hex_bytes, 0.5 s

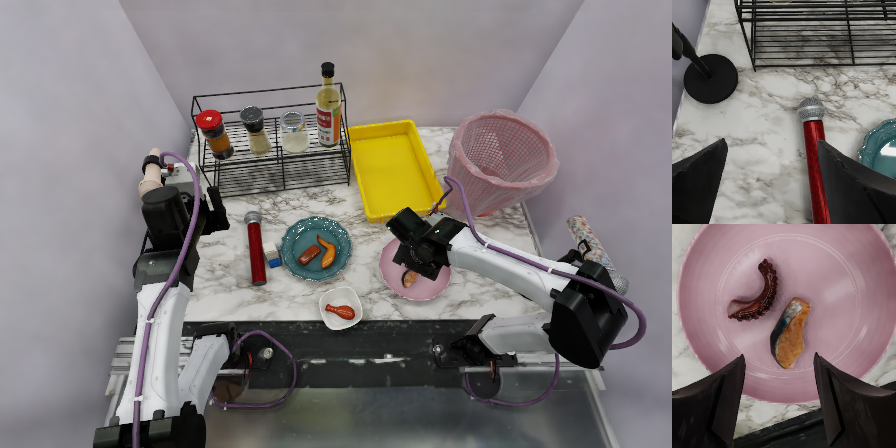R 206 784 320, 16 91 38, 89 3 -46, 60. L -303 626 393, -13 45 89, 99 0 14, 72. Camera 852, 0 87 49, 100 0 0

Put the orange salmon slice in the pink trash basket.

7FC7E87FE8167F68175327FB8008088008008002AE
